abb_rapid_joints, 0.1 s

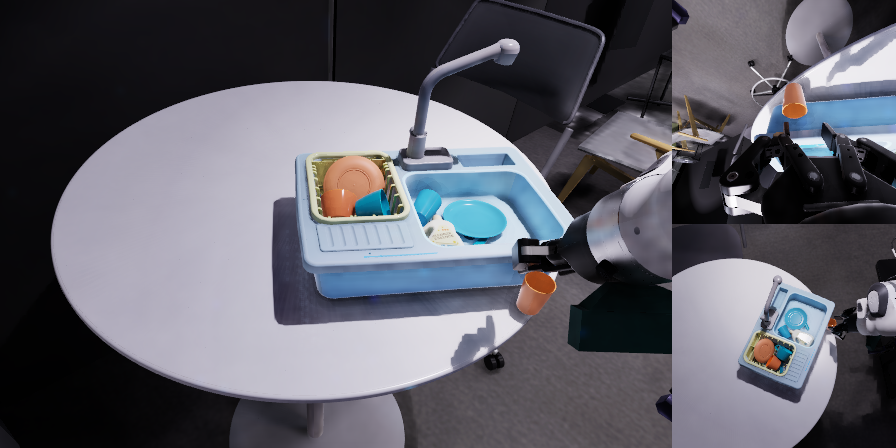R joints 1 5 2 -149 -98 159 134, 479 1 94, 47 -35 -81, 62 78 2, 49. Camera 328 465 502, 59 -48 -65, -61 -79 3
MoveAbsJ [0.6,5.0,1.5,-148.9,-98.3,158.8,134.5], vmax, fine, tool0;
g_MoveTo 49.1;

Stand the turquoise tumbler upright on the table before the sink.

MoveAbsJ [-1.8,-1.1,-0.2,-151.6,-68.4,165.4,106.2], vmax, fine, tool0;
g_MoveTo 49.6;
